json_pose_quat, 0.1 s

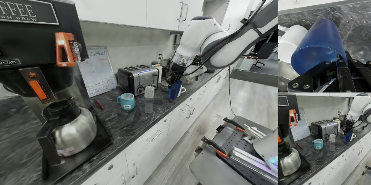R 474 146 121, 33 -9 -94, 0 100 -10, 7. Camera 130 583 368, 75 -45 -49, -52 -85 -2
{"arm": {"position": [0.474, 0.146, 0.121], "rotation": [0.168, -0.006, 0.985, -0.048], "gripper": 0.007}}

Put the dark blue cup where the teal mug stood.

{"arm": {"position": [0.475, 0.148, 0.105], "rotation": [0.172, -0.008, 0.984, -0.037], "gripper": 0.000}}
